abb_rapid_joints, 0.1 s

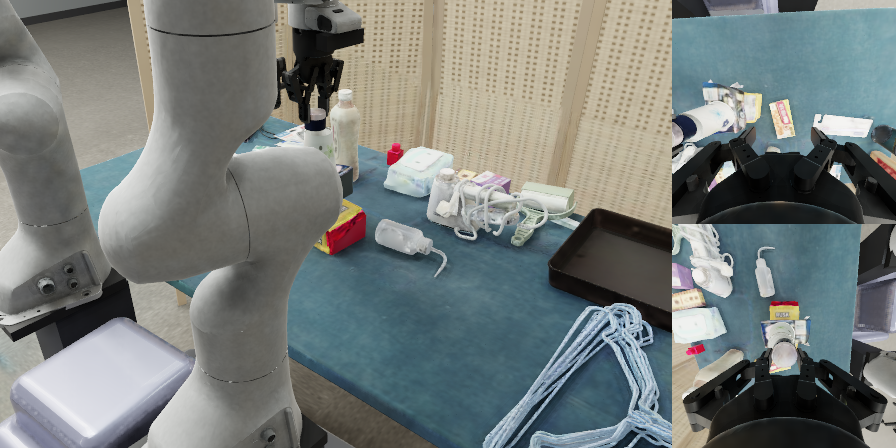R joints 73 -1 -38 -125 -1 123 82, 434 51 262, -1 0 -100, -100 2 1, 38. L joints -24 -16 18 -143 6 128 124, 436 210 243, 0 0 -100, -1 100 0, 85. Camera -321 -693 653, 63 58 -52, 68 -74 1
T_ROB_R: MoveAbsJ [72.8,-1.3,-38.0,-124.8,-0.7,123.4,81.5], vmax, fine, tool0;
T_ROB_R: g_MoveTo 38.0;
T_ROB_L: MoveAbsJ [-23.7,-15.8,18.4,-143.2,6.3,127.8,124.2], vmax, fine, tool0;
T_ROB_L: g_MoveTo 84.9;

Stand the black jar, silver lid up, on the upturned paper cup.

T_ROB_R: MoveAbsJ [72.7,-0.8,-38.3,-124.8,-0.6,124.3,81.2], vmax, fine, tool0;
T_ROB_R: g_MoveTo 27.8;
T_ROB_L: g_MoveTo 85.0;
